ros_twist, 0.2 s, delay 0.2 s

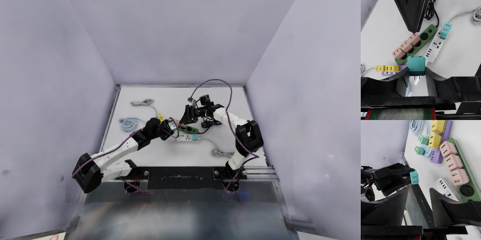R 283 -12 172, 2 89 -46, 37 -43 -82, 54. L 237 72 144, 51 -67 -54, -85 -47 -23, 41. Camera -167 11 944, 52 -1 -86, -1 -100 0

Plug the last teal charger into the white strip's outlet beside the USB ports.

right_twist: {linear: {x: 0.000, y: 0.015, z: -0.003}, angular: {x: 0.20, y: 0.02, z: 0.09}}
right_gripper: {position: 0.054}
left_twist: {linear: {x: 0.000, y: -0.003, z: 0.001}, angular: {x: 0.02, y: 0.00, z: -0.01}}
left_gripper: {position: 0.000}
